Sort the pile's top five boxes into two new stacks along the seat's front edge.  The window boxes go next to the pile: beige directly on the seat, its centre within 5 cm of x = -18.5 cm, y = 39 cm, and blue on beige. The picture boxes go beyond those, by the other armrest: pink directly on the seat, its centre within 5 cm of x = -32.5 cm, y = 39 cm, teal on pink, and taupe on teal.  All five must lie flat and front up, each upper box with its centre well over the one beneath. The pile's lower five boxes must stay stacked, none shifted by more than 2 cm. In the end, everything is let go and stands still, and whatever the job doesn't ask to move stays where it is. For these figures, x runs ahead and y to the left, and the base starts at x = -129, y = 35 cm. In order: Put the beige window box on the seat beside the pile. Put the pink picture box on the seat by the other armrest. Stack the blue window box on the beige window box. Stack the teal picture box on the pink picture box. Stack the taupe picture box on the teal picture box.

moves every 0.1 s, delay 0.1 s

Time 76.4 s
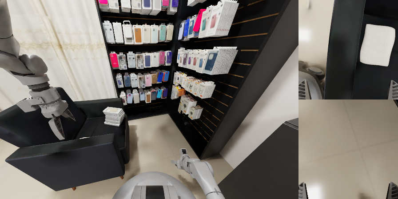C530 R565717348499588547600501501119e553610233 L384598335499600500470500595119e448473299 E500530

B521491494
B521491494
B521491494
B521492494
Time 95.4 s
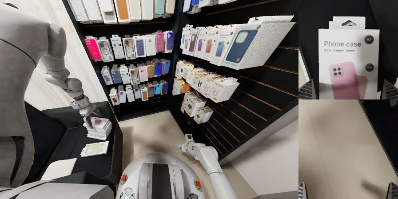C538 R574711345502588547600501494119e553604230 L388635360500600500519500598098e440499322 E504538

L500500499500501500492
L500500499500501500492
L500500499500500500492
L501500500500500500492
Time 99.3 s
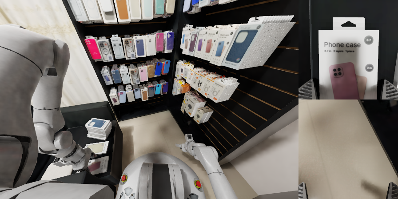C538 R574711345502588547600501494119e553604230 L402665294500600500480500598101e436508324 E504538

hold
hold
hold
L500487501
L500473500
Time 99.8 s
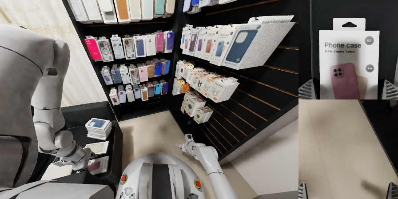C538 R574711345502588547600501494119e553604230 L402664294500600500480500598101e437506323 E504538

L501452499
L502438501
L501434515
L499435527
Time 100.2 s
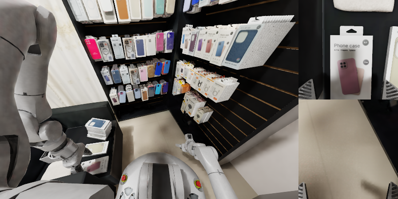C538 R574711345502588547600501494119e553604230 L402645293500600499479501598101e442491319 E504539

L493451548502503500500
L489466563502505500500
L486481571502511500500
L486490572501516500500
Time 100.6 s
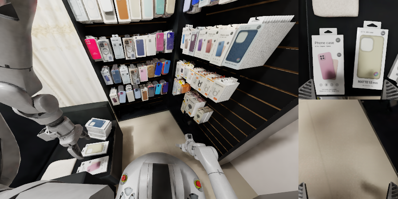C538 R574711345502588547600501494119e553604230 L399628312500600500485500599101e449478313 E504539

L486498570500519500500
L486501568500521500500
L486502564500519500500
L486503562499515500500
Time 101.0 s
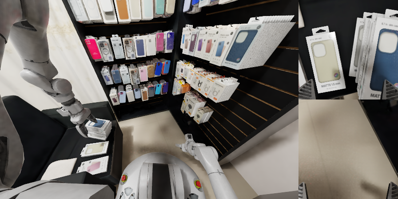C538 R574711345502588547600501494119e553604230 L394626342500600501511499599101e447483316 E504539

L488503545499509500500
L492503532500504500500
L496503513
L499503503
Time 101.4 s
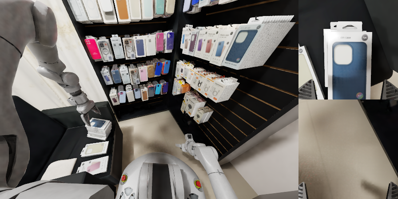C538 R574711345502588547600501494119e553604230 L390626359500600501523499597101e442491320 E504539

L500503498
L500502498
L500502498
L500502498
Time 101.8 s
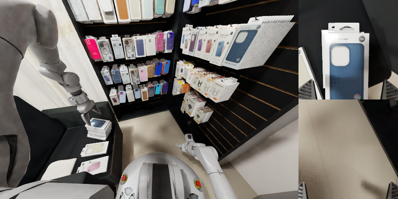C538 R574711345502588547600501494119e553604230 L390626360500600501523499597101e441492320 E504539

L500501498
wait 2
L500510499
L500519499
L499525499
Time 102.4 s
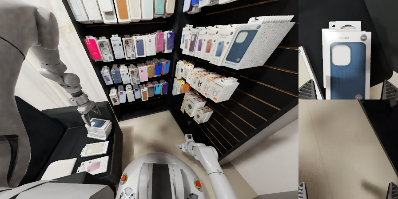C538 R574711345502588547600501494119e553604230 L390629359500600501523499597101e441494320 E504539

L498527499
L498522498
L497515498
L497507499
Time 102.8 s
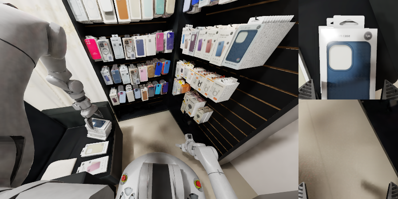C538 R574711345502588547600501494119e553604230 L390637359501600501523499597101e441499322 E504539

L498503500
L498501501
L498500501
L498500500
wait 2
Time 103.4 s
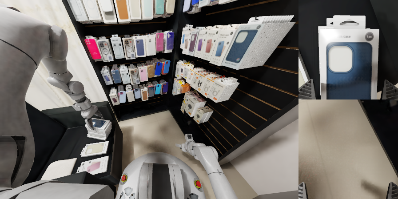C538 R574711345502588547600501494119e553604230 L390638359500600501523499597101e440500323 E504539

hold
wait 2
L500500500500499500495
L500500501500499500495
L501500501500500500492
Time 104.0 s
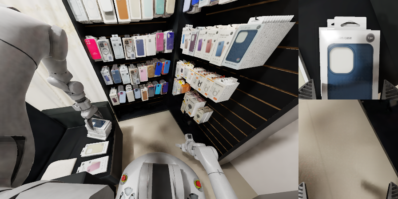C538 R574711345502588547600501494119e553604230 L389639359500600500523500597098e440500323 E504539

L500500502500500500492
L500500501500500500492
L501500501500500500492
L501500500500500500492
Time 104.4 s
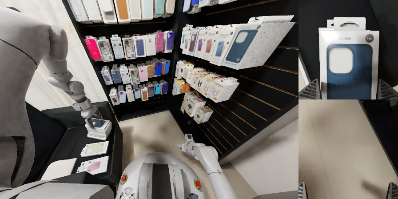C538 R574711345502588547600501494119e553604230 L389638359500600500523500597085e440500323 E504539

L501500500500500500492
L500500500500500500495
L500500500500500500495
L500488498500500500506
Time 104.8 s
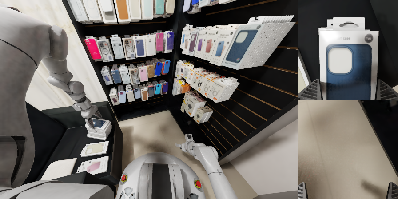C538 R574711345502588547600501494119e553604230 L389638359500600500523500597084e441500322 E504539

L501476496
L500472475500494500500
L501476454500488500500
L502485439500481501500
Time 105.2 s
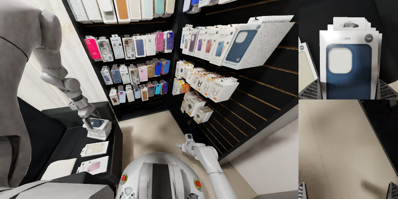C538 R574711345502588547600501494119e553604230 L391631352501600500517500599084e442493320 E504539

L503492436500476501500
L504509438500482500500
L503522443500490500500
L501542461499496500500
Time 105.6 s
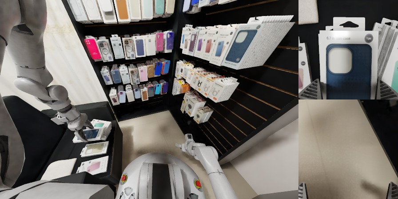C538 R574711345502588547600501494119e553604230 L392632328500600501491499600084e445485317 E504539

L499556477
L499550488
L497537492
L496519497
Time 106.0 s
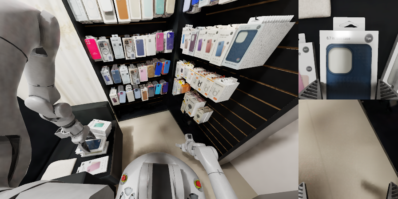C538 R574711345502588547600501494119e553604230 L393650321501600501489499599084e441495321 E504539

L497507498
L497501500
L498500500
L498500500
L498500500
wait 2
L498505501
L498510502
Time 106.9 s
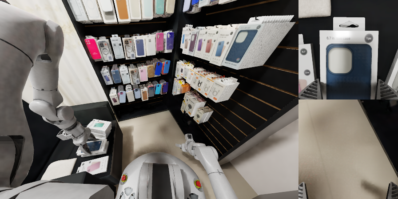C538 R574711345502588547600501494119e553604230 L392653320500600500489500599084e439499322 E504539

L500514503
L500516503
L499514503
L499511502
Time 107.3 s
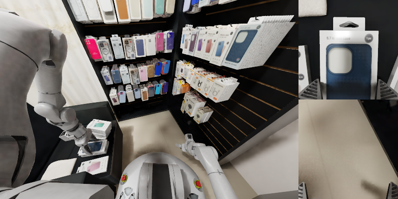C538 R574711345502588547600501494119e553604230 L392658321500600500489500599084e438503323 E504539

L500508502
L501506501
L501504501
L501502501
